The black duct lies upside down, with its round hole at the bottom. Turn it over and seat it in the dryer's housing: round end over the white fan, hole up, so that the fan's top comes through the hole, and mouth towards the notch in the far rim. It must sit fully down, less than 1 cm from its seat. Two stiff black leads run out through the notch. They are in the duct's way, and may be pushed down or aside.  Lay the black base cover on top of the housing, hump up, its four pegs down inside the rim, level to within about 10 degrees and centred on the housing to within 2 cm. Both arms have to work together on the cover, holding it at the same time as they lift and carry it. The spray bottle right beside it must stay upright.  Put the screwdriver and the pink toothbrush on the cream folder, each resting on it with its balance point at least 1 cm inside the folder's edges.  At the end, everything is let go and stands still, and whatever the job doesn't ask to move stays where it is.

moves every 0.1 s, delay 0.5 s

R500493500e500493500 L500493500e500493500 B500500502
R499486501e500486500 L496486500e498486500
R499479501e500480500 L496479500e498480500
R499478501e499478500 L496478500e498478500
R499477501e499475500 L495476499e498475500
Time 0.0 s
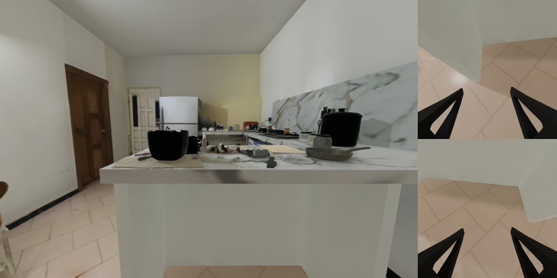C507 R588696370505564577599489503089e583662219 L446696370490564576599513501089e457662220 E500507

R499476501e500476500 L495476499e498475500
R499477501e500476500 L496477499e498476500
R499477501e500477500 L496477500e498477500
R499477501e500477500 L496477499e498477500
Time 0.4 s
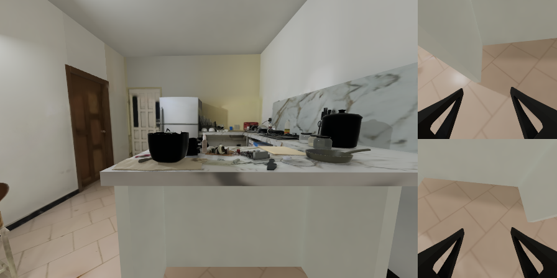C507 R585695367505564576599489503089e579661217 L443694368490564576599513501089e453661217 E500507

R499478500e500477500 L496477499e498477500
R499478500e499477500 L496477499e498477500
R498477501e499477500 L496477500e498477500
R499477501e500477501 L495477500e498477500
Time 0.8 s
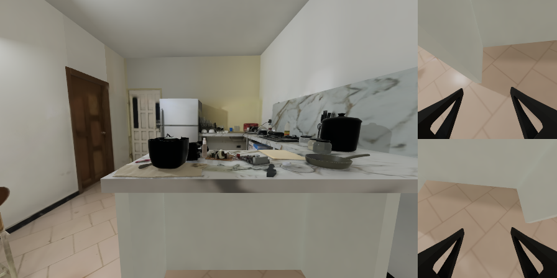C507 R585695367506564577599489502089e579661217 L443695368491564576599513501089e453662218 E500507

R499477501e500477501 L497477500e499477500
R499477501e500477500 L497477499e499476500
R499477501e500477501 L497477499e499476500
R499477501e500477500 L497477500e498476500
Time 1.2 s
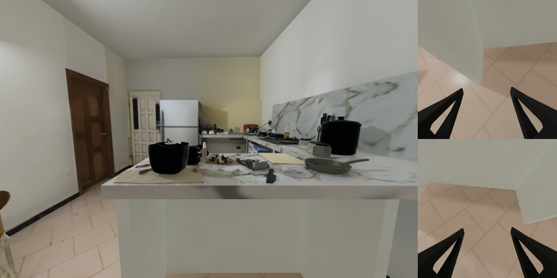C506 R584699368506564577599489502089e578665218 L442698370491564576599513501089e452665219 E500507

R499477501e499477500 L497477500e498477500
R499477500e499477500 L497477500e498477500
R499478500e500477500 L497477500e499477500
R500477500e500477500 L497477500e499477500
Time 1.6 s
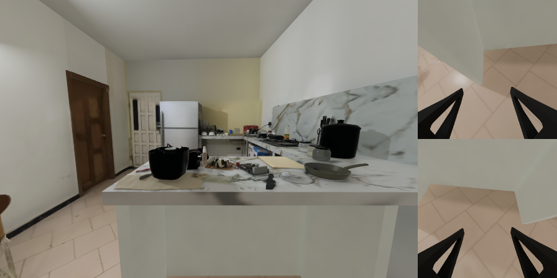C507 R584695367505564577599489502089e577662217 L441695368491564576599513501089e452662218 E500507

R500477500e500477500 L497477499e499477500
R500477500e500477500 L497477499e498477500
R500477500e500477500 L498477500e498477500
R500477500e500477500 L497477500e499477500
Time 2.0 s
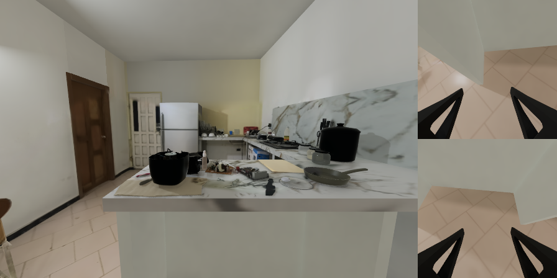C507 R584696364505564577599489503089e578662214 L441696365490564576599513501089e452662214 E500507

R499477500e500477500 L497477500e499476500
R499477500e500477500 L497477499e499476500
R500477500e500477500 L497477499e498476500
R500477500e500477500 L497477500e498477500
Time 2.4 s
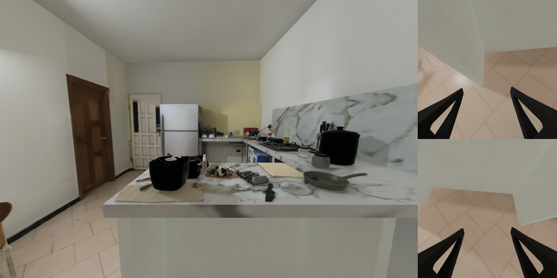C507 R585695367506564577599489502089e578661217 L442695368491564576599513501089e452661218 E500507

R500477500e500477500 L497477500e498477500
R500477500e500477500 L497477500e499477500
R500477500e500477500 L497477500e499477500
R500477500e500477500 L497477499e499477500
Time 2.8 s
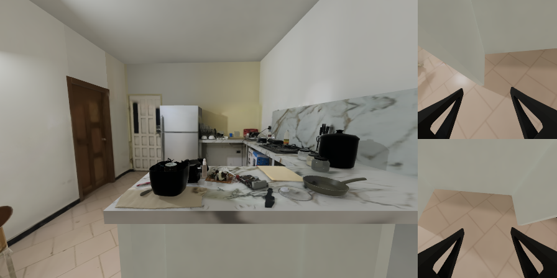C507 R586696368505564577599489503089e581662217 L443696368490564576599513502089e455662217 E500507

R500477500e500477500 L497477499e498477500
R500477500e500477500 L497477500e498476500
R500477500e500477500 L497477500e499476500
R500477500e500477500 L497477500e499477500
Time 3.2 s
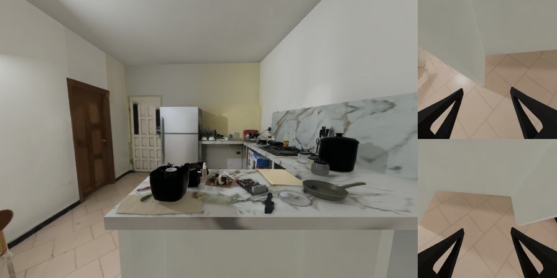C507 R589697366506564577599489502089e582663216 L446697368491564576599513500089e456663218 E500507

R500477500e500477500 L498477499e499477500
R500477500e500477500 L497477500e498477500
R500477500e500477500 L497477500e498476500
R500477500e500477500 L497476500e498477500
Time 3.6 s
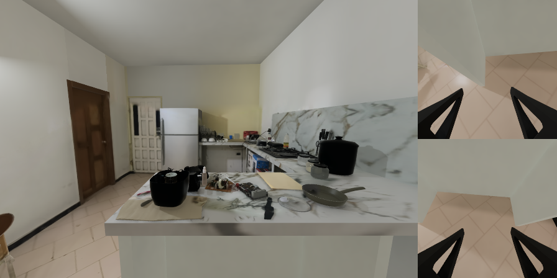C507 R587699364505564577599489503089e581666213 L444699364490564576599513501089e455666214 E500507

R500477500e500477500 L497476499e499477500
R500477500e500477500 L497477500e499477500
R500477500e500477500 L497477500e499476500
R500477500e500477500 L497477500e498476500
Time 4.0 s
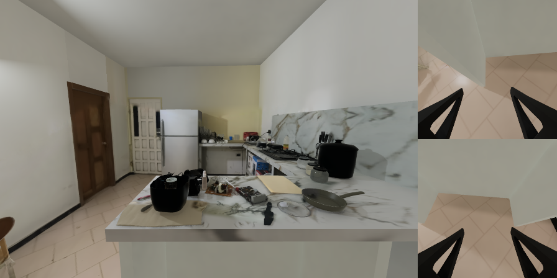C507 R580696367506564577599488502089e573662216 L437696368491564576599513501089e447662218 E500507

R500477500e500477500 L497477499e498477500
R500477500e500477500 L497477500e499477500
R500477500e500477500 L498477500e499477500
R500477500e500477500 L498477500e499477500
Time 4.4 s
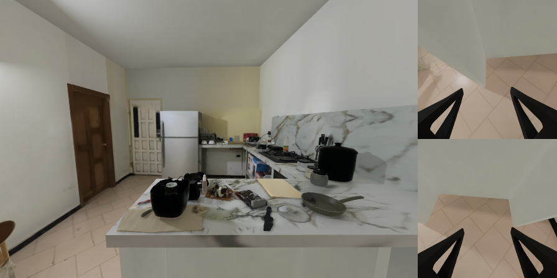C506 R584698367505564577599488504089e580664217 L442698366490564576599513502089e454664216 E500507

R500477500e500477500 L497477500e498477500
R500477500e500477500 L497477499e498476500
R500477500e500477500 L497477499e498476500
R500477500e500477500 L497477500e499477500
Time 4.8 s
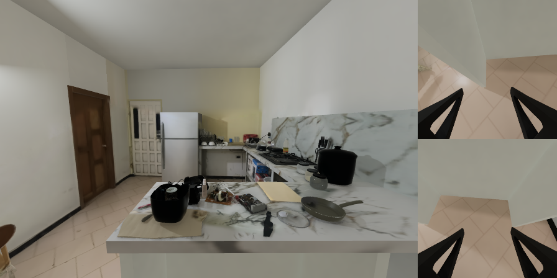C507 R585696367506564577599488502089e578662216 L443696369491564576599513500089e452662218 E500507

R500477500e500477500 L497477500e499477500
R500477500e500477500 L497477500e499477500
R500477500e500477500 L497477500e498477500
R500476501e500477500 L497477499e498477500
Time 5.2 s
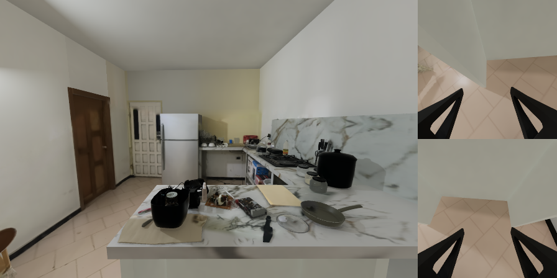C506 R583692361507564577599488501089e574658211 L441692364492564576599513500089e449658214 E500507

R500482501e500483500 L497483499e499482500
R500490500e500490500 L497490500e499489500
R500496499e500495499 L497496500e499495500
R500498500e500496500 L497497500e499496500
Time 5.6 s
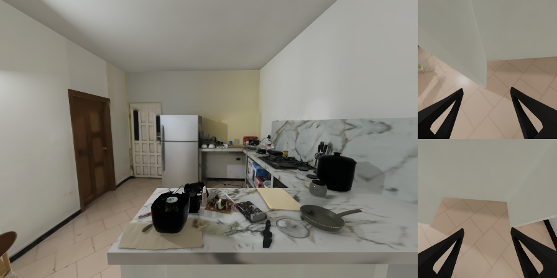C507 R584697368506564577599488502089e577663217 L442697369491564576599513501089e451663219 E500507

R500498500e500497500 L497498499e499497500
R500497500e500497500 L497498499e498497500
R500498500 L498498500
L499498500
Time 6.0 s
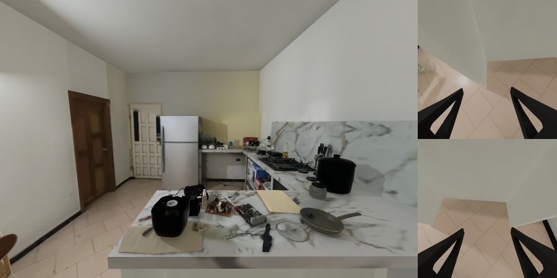C506 R584692368506564577599488502089e577658218 L442692369491564576599513501089e452658219 E500507

R500498500 L500498500
R500498500
R500498500 L500498500
R500498500 L500498500
R500498500 L500498500
L500498500
hold
R500498500 L500498500
L500498500
L500498500
R500498500 L500498500
R500491500e500491500 L500491500e500491500
R500484500e500484500 L500484500e500484500
R500479500e500479500 L500479500e500479500
R500477500e500477500 L500477500e500477500
R500477500e500477500 L500477500e500477500
R500477500e500477500 L500477500e500477500
R500477500e500477500 L500477500e500477500
R500477500e500477500 L500476500e500477500
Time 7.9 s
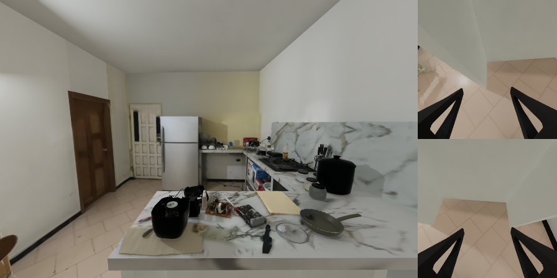C507 R584696366505564577599488503089e578662216 L442695367490564576599513501089e452662217 E500507

R500477500e500477500 L500476500e500477500
R500477500e500477500 L500477500e500477500
R500477500e500477500 L500477500e500477500
R500477500e500477500 L500478500e500477500
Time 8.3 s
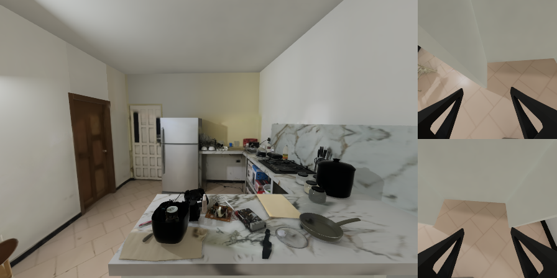C507 R588699371505564577599488503089e583665220 L446699371490564576599513502089e457665221 E500507

R500477500e500477500 L500478500e500477500
R500477500e500477500 L500477500e500477500
R500477500e500477500 L500477500e500477500
R500477500e500477500 L500478500e500477500
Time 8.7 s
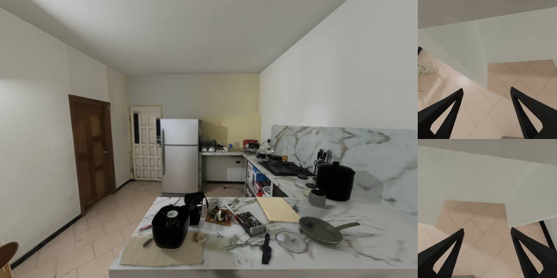C506 R583696369505564577599488504089e578662219 L441695368490564576599513502089e453662218 E500507

R500477500e500477500 L500477500e500477500
R500477500e500477500 L500478500e500477500
R500477500e500477500 L500478500e500477500
R500477500e500477500 L500477500e500477500
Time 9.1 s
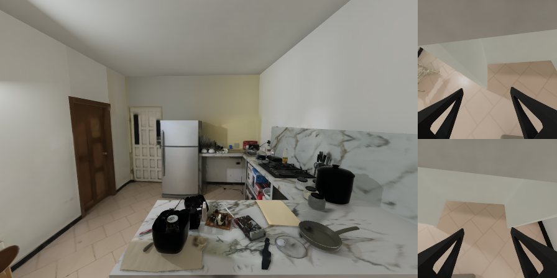C507 R584699370506564577599488502089e577665220 L442699372491564576599513500089e451665221 E500507

R500477500e500477500 L500478500e500477500
R500477500e500477500 L500478500e500476500
R500476500e500476500 L499478499e500476500
R500476500e500477500 L500477500e500477500
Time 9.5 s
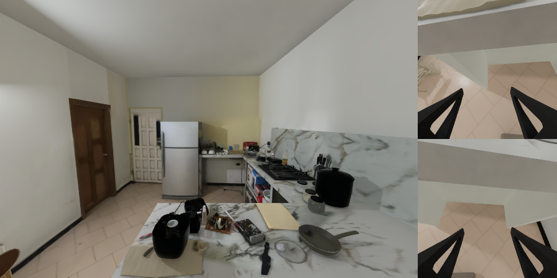C507 R586697366505564577599488503089e580663216 L444696367490564576599513501089e455663217 E500507

R500477500e500477500 L500478500e500477500
R500477500e500477500 L500478500e500477500
R500477500e500477500 L500478499e500477500
R500484500e500484500 L500484500e500484500
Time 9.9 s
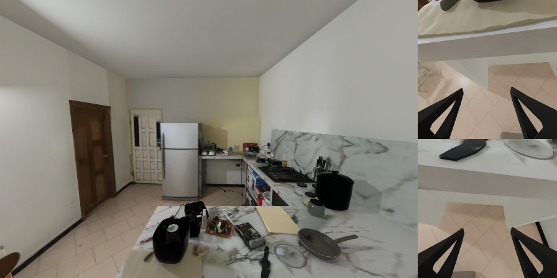C507 R586697366506564577599488502089e578663216 L443696368491564576599513500089e452663218 E500507

R500491500e500491500 L500491500e500491500
R500496500e500496500 L500497500e500496500
R500498500e500498500 Le500498500
Re500498500 Le500498500
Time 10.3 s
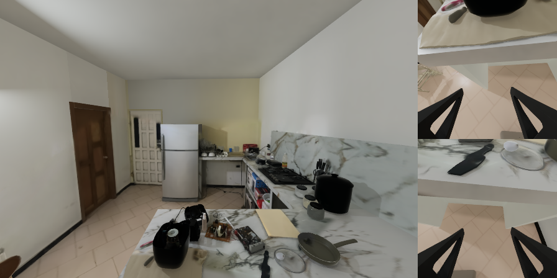C507 R582694368506564577599488502089e575661217 L440694369491564576599513500089e449661219 E500507

R500498500
hold
hold
hold
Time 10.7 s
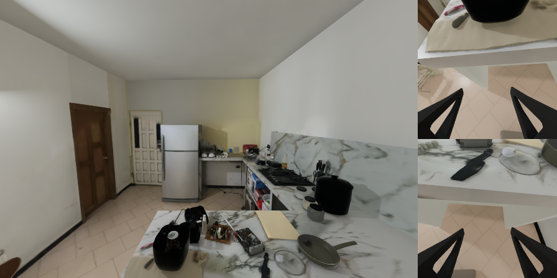C506 R585697364507564577599488501089e577663213 L443696367492564577599513500089e451663216 E500510

R500498500
hold
hold
L500498500
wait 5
E500746
L500498500 E500746
R500498500 E500703
R500498500 E500628
R500498500 L500498500 E500557
E500511
R500498500
hold
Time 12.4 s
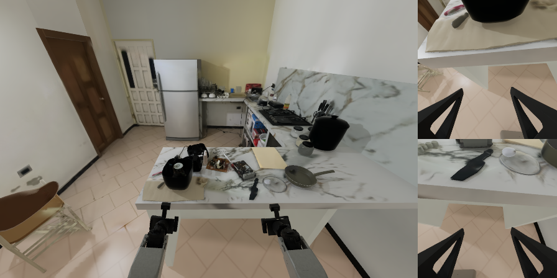C530 R588694363506564577599488502089e581661213 L446694364491564576599513501089e455661214 E500534

R496495499500497500500 L497493496500503500500
R492491498499494499500 L494489492499505500500
R484483496498488498500 L486479483499511500500
R478476495498483497500 L480472475498515500500
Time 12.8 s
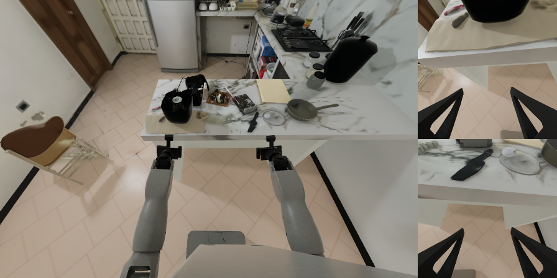C556 R584687357507564577599488501089e576653207 L442687361492564576599513499089e449653210 E500556

R473469493498478496500 L471461466498520501500
R472466492498475495500 L466454459497524502500e408465468
R471463493498474495500 L467447453497528501500e397452466
R470460494498473495500 L465440446496533501500e388437465
R468458494498472495500e558473534 L462432439496537500500e381422464
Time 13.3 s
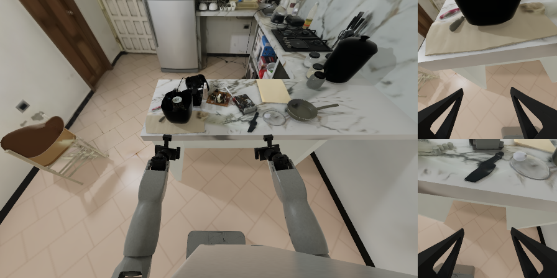C556 R577684356497566575598489513089e582652207 L441682357502565576599511489089e440652207 E500556

R467458493498471495500e554470540 L460424433495542500500e379408464
R467457494498471495500e549467546 L459417427494547500500e380396465
R468456495499471495500e542465550 L459412423494550500500e387389467
R484468501500483496500e525476534 L468423432494544501500e405402474
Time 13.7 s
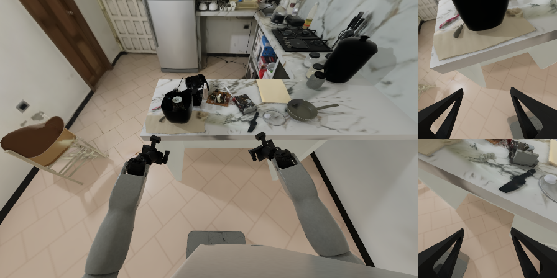C556 R564674352475570567588487546089e600648210 L432671347517566573594510469089e418645199 E500556

R481468500500482496500e520475537 L468418428494547501500e414400477
R471466496499477496500 L467415425493549501500e424402480
R461464490497471496500e514468552 L465415424493549502500e438412485
R464455496499470496500e508465559 L464418425493549502500e451426490
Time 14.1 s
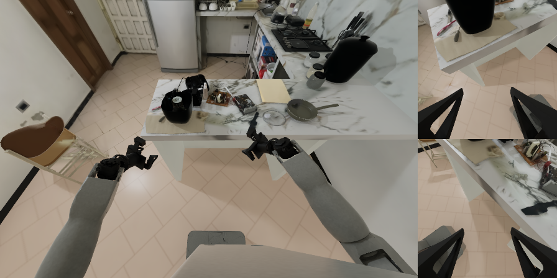C556 R549662348455574550564487576089e618639223 L422660336533567566585508449089e397632192 E500556

R462451496499468496500e502463565 L467428432494543502500e464441495
R458451493498465495500e494462569 L469441443495536502500e474455498
R453449490497462494500e485461573 L476462461496524501500e484469500
R450445490497460494500e476459578 L485480479498513501500
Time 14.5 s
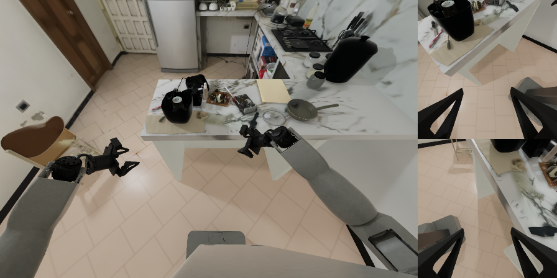C556 R538653344446577534541489591089e625631237 L412643322554568550565506424089e379614186 E500556

R445441489496457494500e468456582 L494492488498507500500
R443439488496455494500e461451584 L495494492499504500500
R445441488497456494500e459448582 L497496498
R448442488497457493500e457444579 L500498499
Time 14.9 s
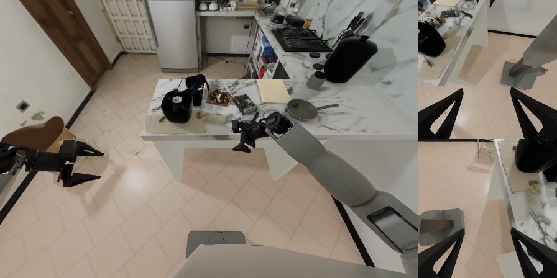C556 R527643342441579515513491599089e626623252 L400618301569570517522502402089e368597184 E500556

R454447490497462494500e462444571 Le497491498
R461453492498467494500e466445562 Le497491498
R470461495499474495500e474449551
R477468497500480496500e482454540
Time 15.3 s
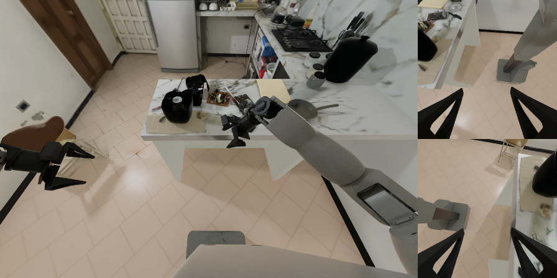C556 R516633339442581495483494598089e622616268 L398614296570571509512500401089e366593185 E500556

R486476500500487498500e489466527 L499497500
R493484503501494499500e494480515 L499497500
R498491504
hold
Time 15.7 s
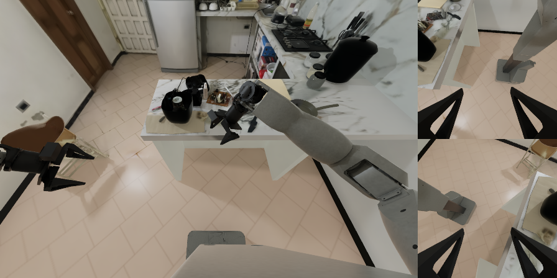C556 R505623336449582476456499590089e614606282 L398615295570571508512499401089e365592184 E500556

hold
hold
hold
B505501499
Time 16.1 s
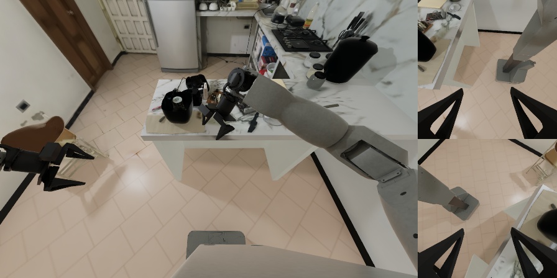C556 R500616336455584469443499582089e610596292 L398615295570571508512499401089e365592184 E500556

B510502498
B515504497
B518505497
B519506497
B519506497
B519506496
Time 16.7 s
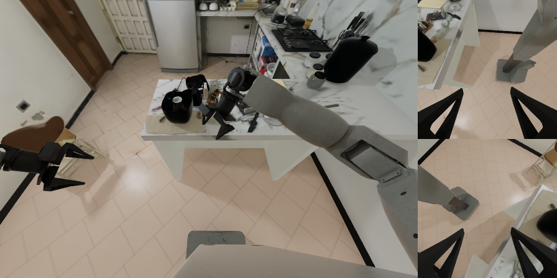C556 R500616336455584469443499582089e610596292 L398614296570571508512500401089e365592185 E500556

B519506496
B519506497
B520506497
B520506497
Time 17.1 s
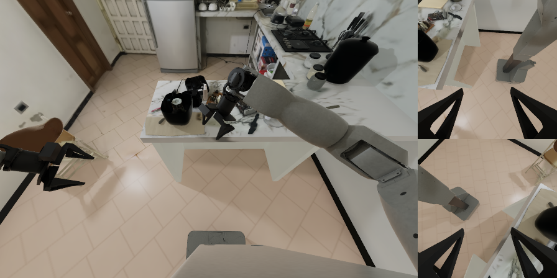C556 R504617334455584469443499582089e615596290 L402615293570571508512500401089e371593182 E500556

B520506497
B519506497
B519506496
B519506497
